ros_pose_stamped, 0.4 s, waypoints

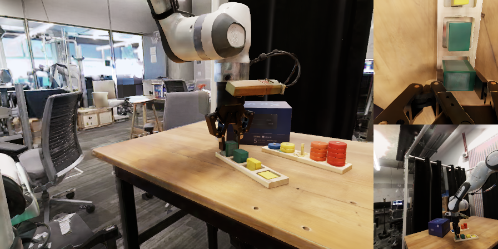R 533 83 36, -1 1 -100, -95 30 1, 38. Camera 59 -307 224, 63 75 -21, 76 -65 -3
pose: {position: {x: 0.5329, y: 0.0831, z: 0.0363}, orientation: {x: 0.591, y: -0.807, z: -0.005, w: 0.001}}
gripper: {position: 0.0376}

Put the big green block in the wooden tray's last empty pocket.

pose: {position: {x: 0.5323, y: 0.0823, z: 0.0343}, orientation: {x: 0.591, y: -0.807, z: -0.003, w: 0.001}}
gripper: {position: 0.0003}
